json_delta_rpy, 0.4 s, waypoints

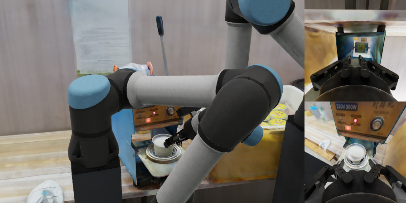R 113 98 251, 66 31 -69, 42 -91 -1, 85. L 158 124 117, 100 -9 4, 9 100 0, 27. Camera -876 458 846, 89 -25 -39, -27 -96 0

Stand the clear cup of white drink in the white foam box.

{"right": {"position": {"x": -2.9, "y": 6.5, "z": -8.2}, "rotation": {"roll": -0.2, "pitch": -0.4, "yaw": -0.5}}, "left": {"position": {"x": 1.9, "y": 1.6, "z": 8.7}, "rotation": {"roll": 0.1, "pitch": -0.1, "yaw": 0.1}}}
